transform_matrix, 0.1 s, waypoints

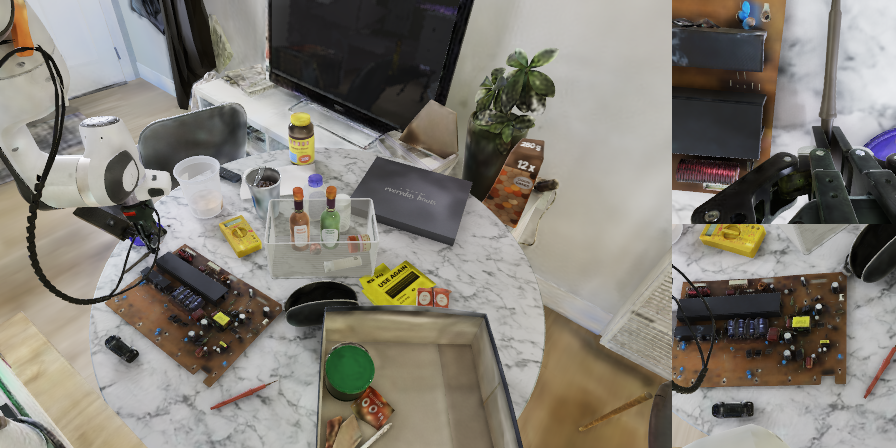R 424 286 21, 0 -1 -100, -12 99 -1, 9. Camera 133 -471 745, 60 42 -68, 59 -80 3
matrix: -0.993 -0.115 -0.003 0.424 -0.115 0.993 -0.009 0.286 0.004 -0.009 -1.000 0.021; gripper: 0.009

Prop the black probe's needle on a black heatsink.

matrix: -0.997 -0.020 0.072 0.389 -0.022 1.000 -0.015 0.261 -0.072 -0.017 -0.997 0.075; gripper: 0.000
